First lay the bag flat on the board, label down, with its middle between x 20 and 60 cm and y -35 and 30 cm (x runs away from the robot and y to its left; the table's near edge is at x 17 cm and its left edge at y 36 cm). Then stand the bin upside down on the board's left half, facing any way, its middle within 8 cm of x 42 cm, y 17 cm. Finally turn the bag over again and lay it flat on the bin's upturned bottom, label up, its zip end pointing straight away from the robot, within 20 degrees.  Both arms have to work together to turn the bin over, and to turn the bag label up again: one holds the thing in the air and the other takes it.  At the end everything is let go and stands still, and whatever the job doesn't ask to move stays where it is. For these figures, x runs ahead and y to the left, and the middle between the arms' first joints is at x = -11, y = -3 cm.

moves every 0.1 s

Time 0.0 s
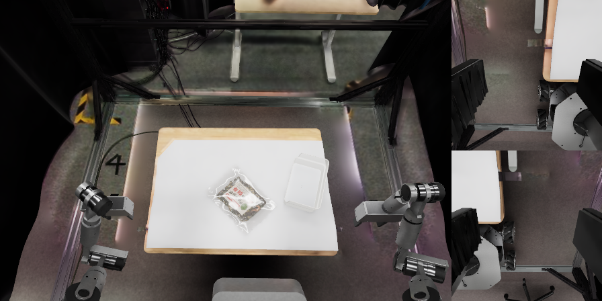C562 R625780321500600498600500499072e639761284 L401775328500600504600500500072e389760291

L509503505502502498500
R502501498 L516505511503503496500
R502501498 L530509519505506493500
L542513526508508491500
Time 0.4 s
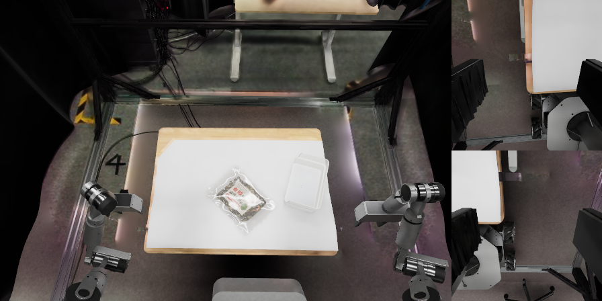C562 R625780321500600498600500499072e639761284 L413778335511599511599490493072e391762290

L546515527508508490500e506507492
L547515527508509489500e507507491
L547516528508509489500
L548516528508509489500
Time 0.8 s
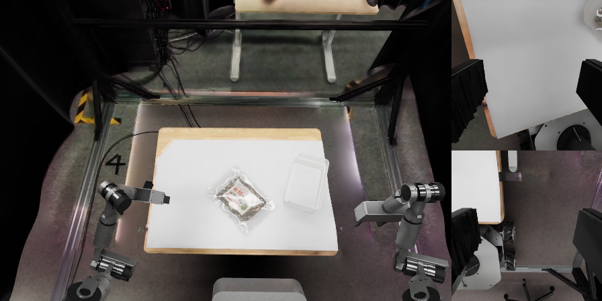C562 R625780321500600498600500499072e639761284 L435784348531593521594474477072e396765286

L547516528508509490500
L547516528508509490500
L548516528508509489500
L548516528508509489500
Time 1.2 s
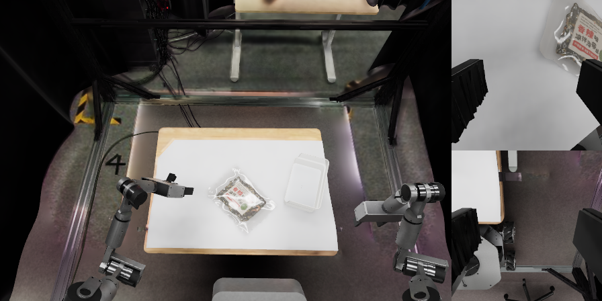C562 R625780321500600498600500499072e639761284 L458792360550583526584462461072e403768284

L547516528508509489500
L547516528508509489500
L546515527508508490500
L545514527508508490500
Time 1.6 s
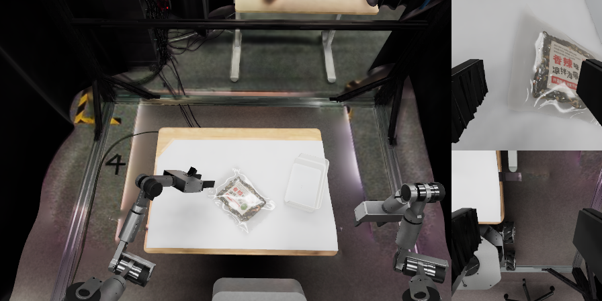C562 R625780321500600498600500499072e639761284 L479799372567569528570454445072e410768285

L533511520506507492500
L521507513503504495500
L509503507
L501499503
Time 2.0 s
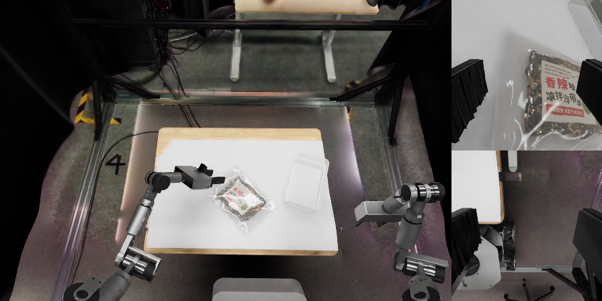C562 R625780321500600498600500499072e639761284 L488801377574562527563451440072e415766288

L498500501
L498500501
L498500501
L498501501
hold
L503503504
L508507509
L513513510
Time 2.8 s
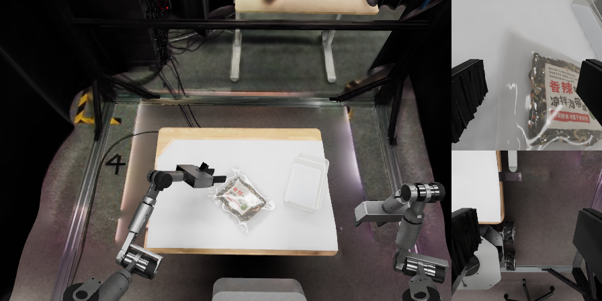C562 R625780321500600498600500499072e639761284 L489803379573562527563452440072e416765290

L516518509
L513520502
L509519496
L505513496
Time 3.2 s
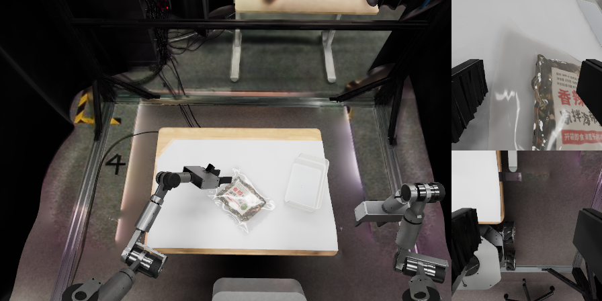C562 R625780321500600498600500499072e639761284 L495811380574562527563452439072e420764291

L503507497
L501504498500500501482
L500501499500500501482
L500499500500500500476
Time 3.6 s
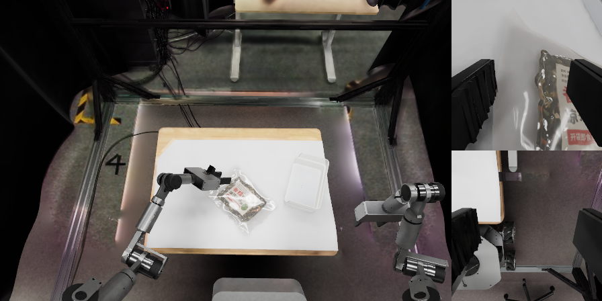C562 R625780321500600498600500499072e639761284 L496812380573563527564452439048e420764290

L500500501500500500479
L499498501500500500476
L498496502500500500480
L498496502501500500478
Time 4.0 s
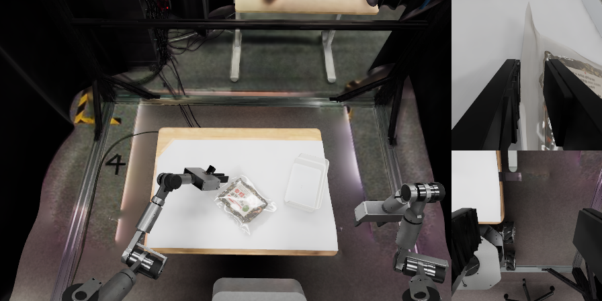C562 R625780321500600498600500499072e639761284 L496812379573563527563452439018e420764290

L498496502500500500482
L499498501
hold
hold
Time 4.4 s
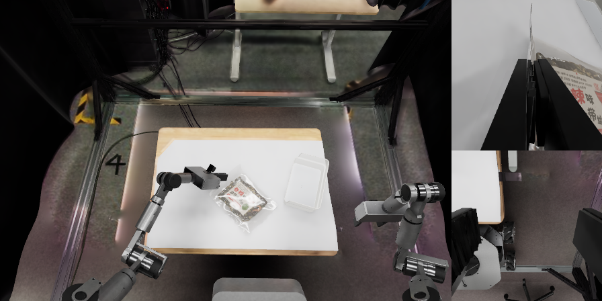C562 R625780321500600498600500499072e639761284 L496810380574562527563452439002e420764291

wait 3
L499492501
L498484502501501500499
L503472504505506503499
L508462504507510505499
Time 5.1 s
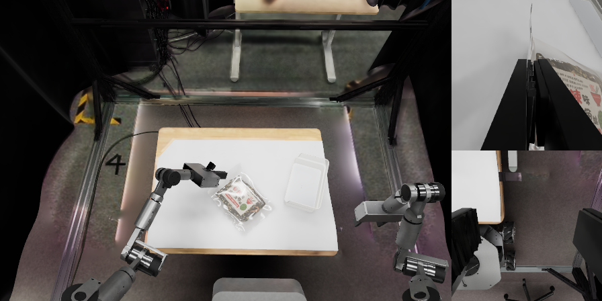C562 R625780321500600498600500499072e639761284 L496803380573564524561456434002e421762294

L517458504510514506499
L524459503513518508499
L525460503513519508499
L524461503512518507499
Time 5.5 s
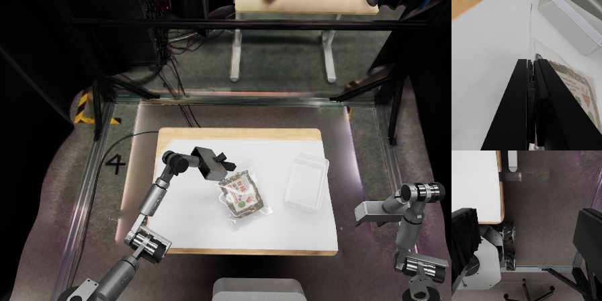C562 R625780321500600498600500499072e639761284 L506785381571568517543476413002e425752303

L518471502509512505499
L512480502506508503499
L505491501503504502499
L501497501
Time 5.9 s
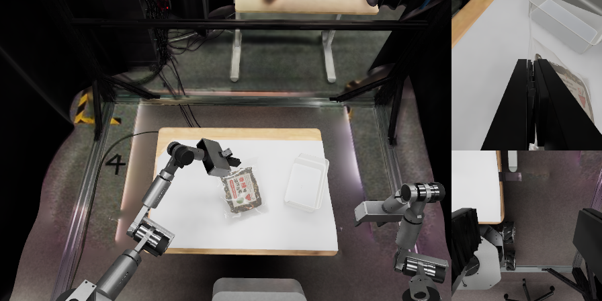C562 R625780321500600498600500499072e639761284 L509779382570570515535485408002e428746308

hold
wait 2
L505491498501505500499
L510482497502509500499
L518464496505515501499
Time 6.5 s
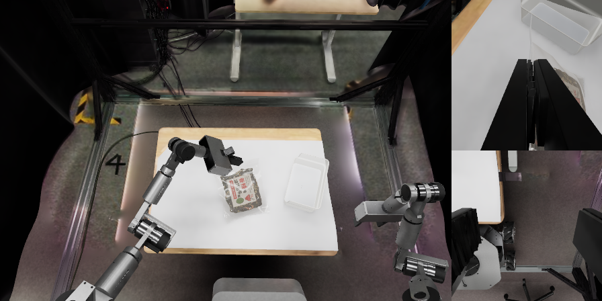C562 R625780321500600498600500499072e639761284 L511775381570570512529486405002e429743310

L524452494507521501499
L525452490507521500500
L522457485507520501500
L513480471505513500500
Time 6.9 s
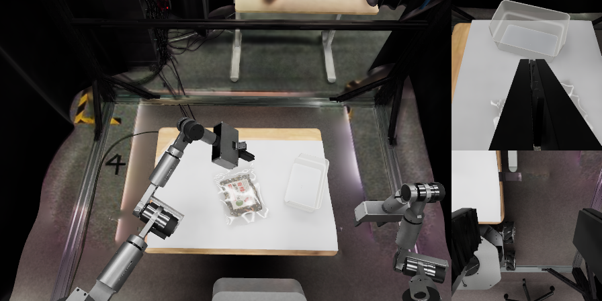C562 R625780321500600498600500499072e639761284 L522754374571570496495499400000e437727317

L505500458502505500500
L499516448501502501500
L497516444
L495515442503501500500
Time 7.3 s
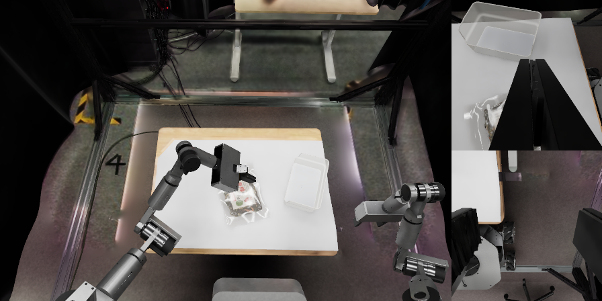C562 R625780321500600498600500499072e639761284 L521758352570571495492501400000e434745307

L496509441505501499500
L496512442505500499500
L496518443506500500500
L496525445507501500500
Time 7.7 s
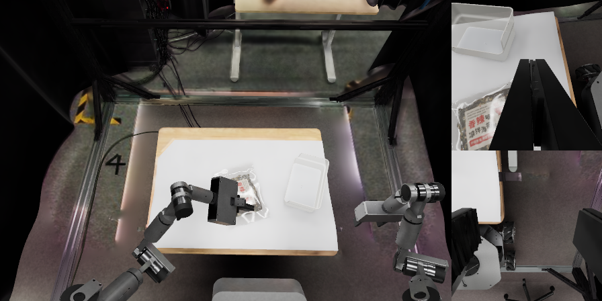C562 R625780321500600498600500499072e639761284 L519764327571570502492511401000e429761290

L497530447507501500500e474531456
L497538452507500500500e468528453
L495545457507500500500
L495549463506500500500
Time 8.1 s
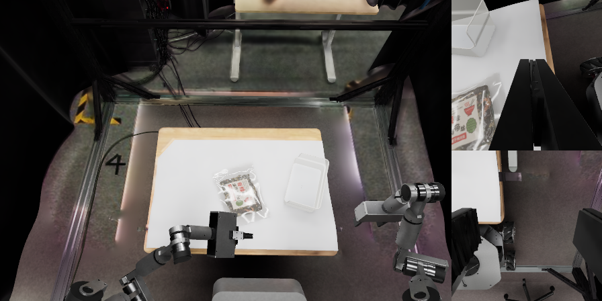C562 R625780321500600498600500499072e639761284 L518780308572568511493523403000e418773269

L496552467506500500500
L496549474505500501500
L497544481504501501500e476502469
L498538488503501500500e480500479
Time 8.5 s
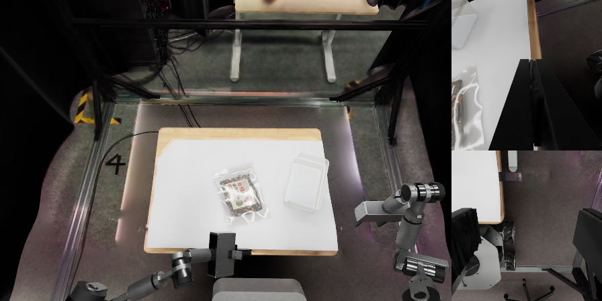C562 R625780321500600498600500499072e639761284 L517799299573566516493531405000e407776252

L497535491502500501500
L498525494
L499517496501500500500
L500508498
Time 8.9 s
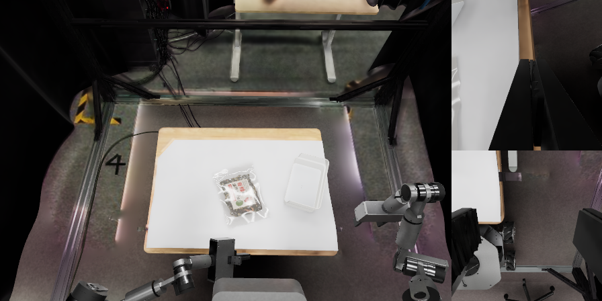C562 R625780321500600498600500499072e639761284 L517808297573566518493533406000e403776247

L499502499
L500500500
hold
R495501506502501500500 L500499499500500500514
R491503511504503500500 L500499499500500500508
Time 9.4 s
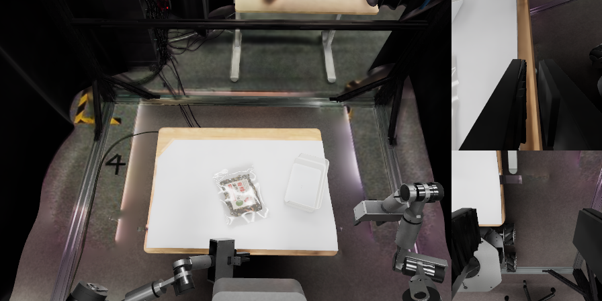C562 R624780322500600499600500498072e638761284 L517809297573566518493534406010e403776246

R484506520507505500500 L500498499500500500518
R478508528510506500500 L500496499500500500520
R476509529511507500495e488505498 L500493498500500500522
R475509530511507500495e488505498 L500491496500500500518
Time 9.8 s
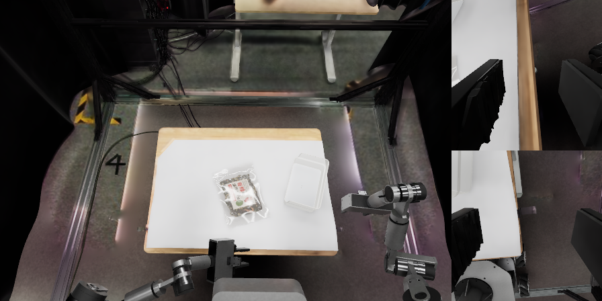C562 R616783333501599513599500488069e632763283 L516808297572567518492534406043e403776246

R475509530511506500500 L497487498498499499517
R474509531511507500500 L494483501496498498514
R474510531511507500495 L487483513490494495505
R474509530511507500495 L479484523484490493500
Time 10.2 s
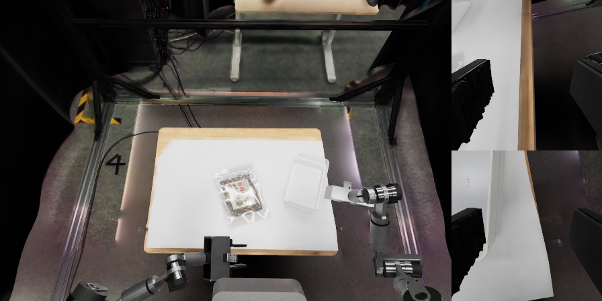C562 R605787348504595531597503477065e624766282 L513802297574565515498524403062e402776247

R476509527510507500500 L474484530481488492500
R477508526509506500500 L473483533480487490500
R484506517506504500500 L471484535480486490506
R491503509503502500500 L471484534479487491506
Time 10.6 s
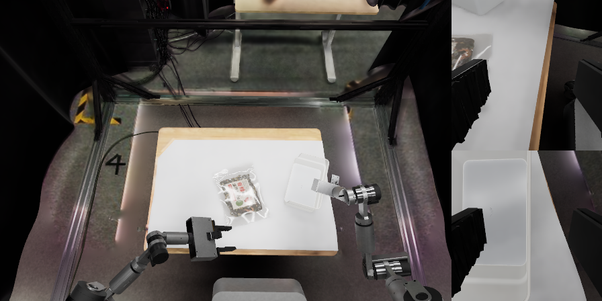C562 R596790359507590543595507469064e617768280 L500793312581558510520488403067e397775253

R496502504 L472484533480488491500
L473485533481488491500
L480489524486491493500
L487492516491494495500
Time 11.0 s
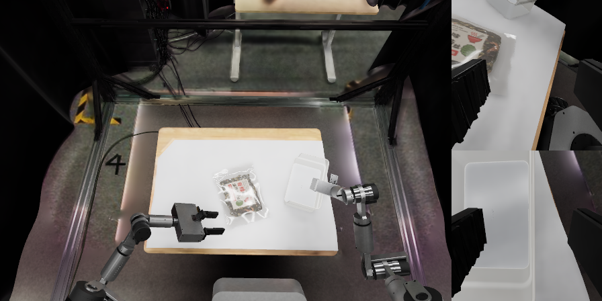C562 R596791360508590543595507468064e616768280 L491788324586550509531461413068e393774259

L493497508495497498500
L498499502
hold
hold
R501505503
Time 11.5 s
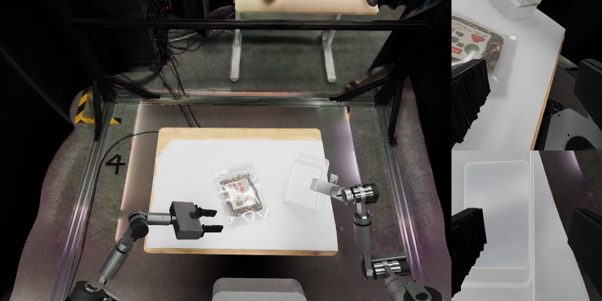C562 R596791360508590544595507468064e616768280 L489788326586549509533458415068e393774259

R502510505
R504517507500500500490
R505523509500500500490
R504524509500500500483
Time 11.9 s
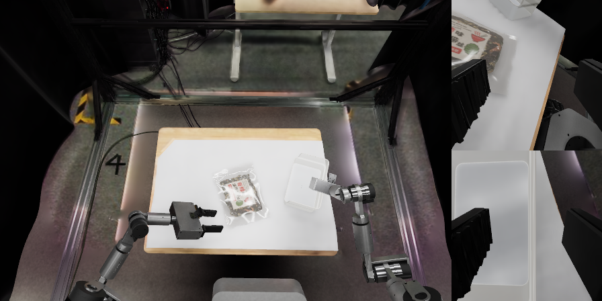C562 R597799364508589544595507468049e617769278 L489788326586550509533458415068e393774259

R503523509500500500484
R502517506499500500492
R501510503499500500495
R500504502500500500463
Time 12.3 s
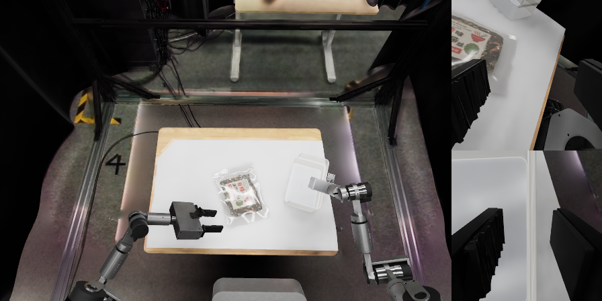C562 R598804367508590544595507468036e618770277 L489788326586550509533458415068e393774259

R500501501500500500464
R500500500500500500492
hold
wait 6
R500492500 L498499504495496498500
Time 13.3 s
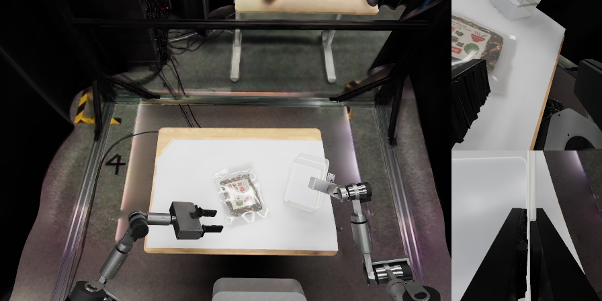C562 R598805367508590543595507468002e617770277 L489787326587549509533457416068e393774259

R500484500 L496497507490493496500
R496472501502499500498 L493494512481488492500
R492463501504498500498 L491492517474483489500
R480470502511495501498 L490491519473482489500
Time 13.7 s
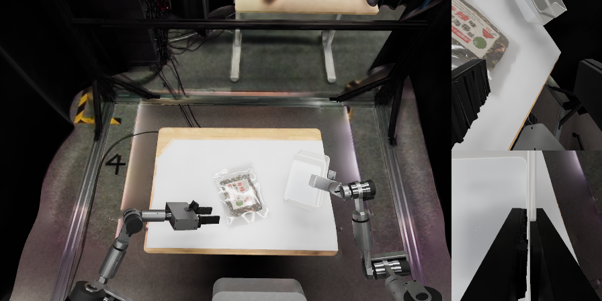C562 R595793367506587548595509471002e616769279 L486785332590542513541429443068e395775258

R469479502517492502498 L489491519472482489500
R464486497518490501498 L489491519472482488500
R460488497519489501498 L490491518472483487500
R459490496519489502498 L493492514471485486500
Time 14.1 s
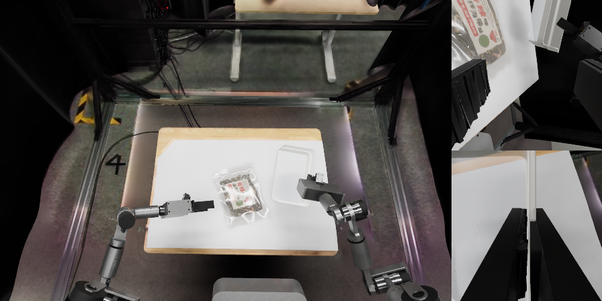C562 R578785368495569572598517490002e618773268 L481781339592533520535406493068e399776257

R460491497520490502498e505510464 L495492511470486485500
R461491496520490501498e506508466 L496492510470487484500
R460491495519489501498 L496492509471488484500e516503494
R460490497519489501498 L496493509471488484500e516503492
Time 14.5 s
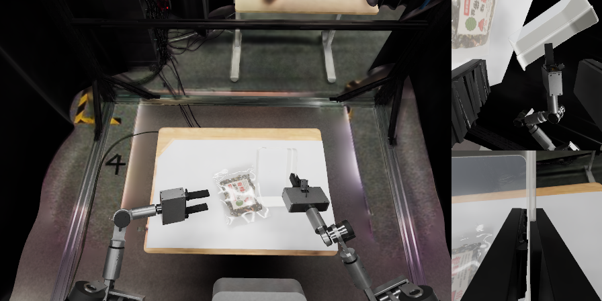C562 R561779368481542589597519511002e620777255 L480778344594521526508410543068e404777255

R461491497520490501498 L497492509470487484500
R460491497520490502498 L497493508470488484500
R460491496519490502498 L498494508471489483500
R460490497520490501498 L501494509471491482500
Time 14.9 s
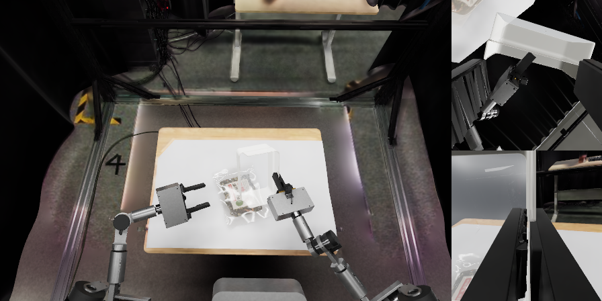C562 R543774367466512593594514532002e618777247 L479775348593512535478442578068e409778251

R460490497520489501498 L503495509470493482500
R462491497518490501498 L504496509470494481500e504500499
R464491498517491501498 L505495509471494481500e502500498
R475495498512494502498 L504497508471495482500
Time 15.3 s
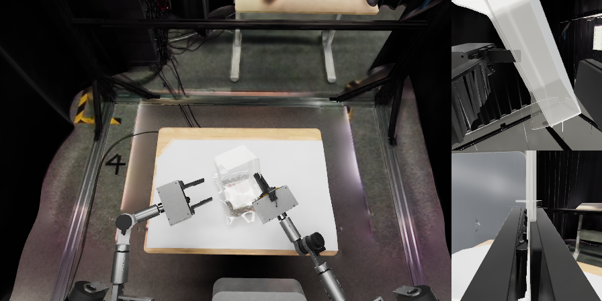C562 R525769366451485586587503550002e600777239 L480773352591503541459493591068e412778251

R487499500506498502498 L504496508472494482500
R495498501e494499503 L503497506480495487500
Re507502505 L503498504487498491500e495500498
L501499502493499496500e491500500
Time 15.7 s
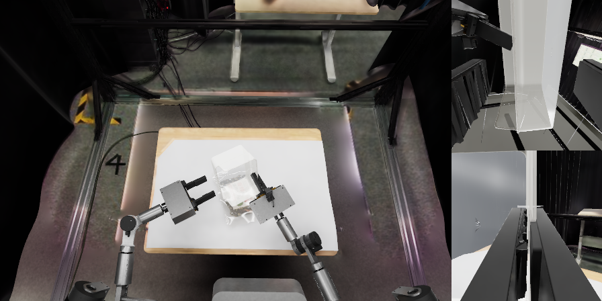C562 R524769366451482585587503550002e594775238 L482770355589498546456526586068e415778249

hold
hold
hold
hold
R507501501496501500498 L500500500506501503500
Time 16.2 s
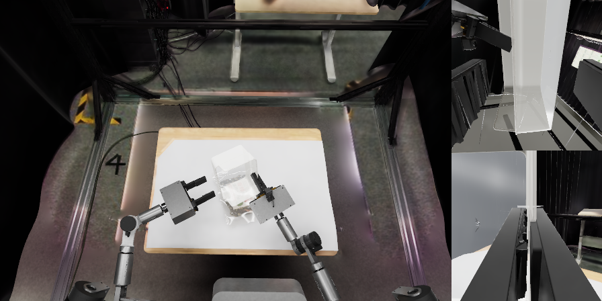C562 R524769366451482585587502550002e594775238 L482771355589499546456527586068e414778249

R515503501492503499498 L499500500511502506500
R527503500487507498498 L497500499519503512500
R536504501482509498498 L497500498526505516500e481498509
R537502499482508497498 L497500499527506517500e479498511
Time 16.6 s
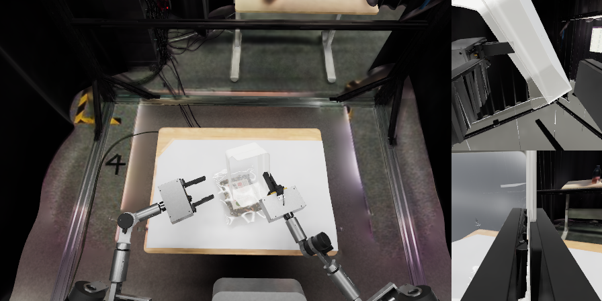C562 R538771367463506593592512536002e616778248 L481771353591503541460487591068e408778252

R539503501481509497498 L496501499528505518500
R539504501480510498498 L496501499529505518500
R540504502480510499498 L496501498529506518500
R540507502480510499498 L498501499528507518500
